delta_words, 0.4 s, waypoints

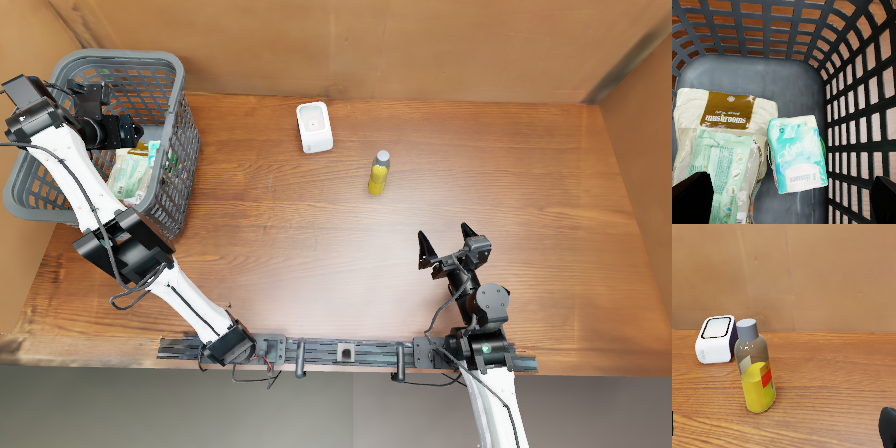R 239 745 277, -24 4 97, 97 12 23, 98. L -470 685 493, 8 79 61, 100 -9 -1, 77. Camera 943, 1 93 37, 100 -1 0

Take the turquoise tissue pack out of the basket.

R right 0 tipaway 0 L right 12 down 69 away 15 tipnear 5 open 1
